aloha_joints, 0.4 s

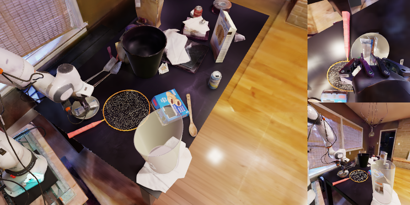R joints 16 4 -3 -155 1 159 24, 398 94 89, 0 1 -100, 20 98 1, 34. Camera 236 -654 1174, 37 38 -85, 72 -69 0
[0.282, 0.069, -0.059, -2.699, 0.010, 2.779, 0.422, 0.38]

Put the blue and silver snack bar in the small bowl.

[0.294, 0.117, -0.066, -2.690, -0.017, 2.813, 0.466, 0.00]
